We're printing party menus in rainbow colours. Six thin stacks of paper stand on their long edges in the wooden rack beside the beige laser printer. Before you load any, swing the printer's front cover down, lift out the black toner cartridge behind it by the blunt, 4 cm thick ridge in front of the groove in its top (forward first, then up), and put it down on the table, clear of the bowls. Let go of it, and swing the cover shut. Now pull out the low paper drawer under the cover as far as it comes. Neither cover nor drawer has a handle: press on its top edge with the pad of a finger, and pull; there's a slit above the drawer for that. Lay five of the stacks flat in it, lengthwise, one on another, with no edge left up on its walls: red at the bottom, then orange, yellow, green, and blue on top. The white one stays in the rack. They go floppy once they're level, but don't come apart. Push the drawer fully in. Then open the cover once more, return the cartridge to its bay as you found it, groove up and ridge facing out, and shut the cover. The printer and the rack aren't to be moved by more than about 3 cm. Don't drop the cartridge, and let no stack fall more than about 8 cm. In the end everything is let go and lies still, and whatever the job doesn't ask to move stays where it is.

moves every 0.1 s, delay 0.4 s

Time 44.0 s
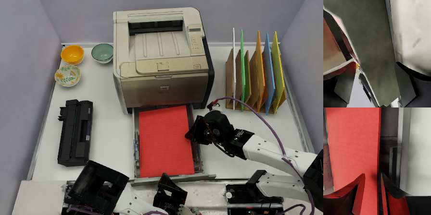C561 R532724343452567557584554506026 L508731298526555579482584448065

R565455525494505472500 L498508485493501499500
R564457524493504473500 L498508485493501499500
R564456525493504474500 L498508485493501499500
R565460531493504475500 L498508485494501499500
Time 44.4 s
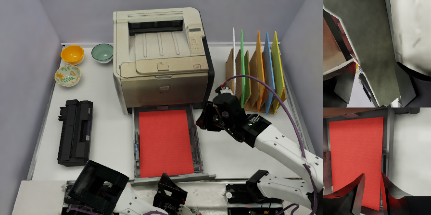C561 R544701353466570563592538507026 L508731298526555579482584448065

R565463536493504475500 L498508485493501499500
R566476544493504476500 L498508485493501499500
R566484549493504477500 L498508485493501499500
R566496553492504478500 L498508485493501499500
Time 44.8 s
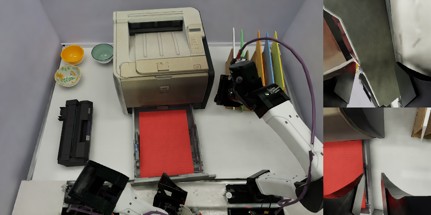C561 R560682366485574566598519501026 L508731298526555579482584448065

R564502555492504479500 L498508485493501499500
R562508555493504481500 L498508485493501499500
R560511553493504482500 L498508485493501499500
R553514543494504485500 L498508485494501499500
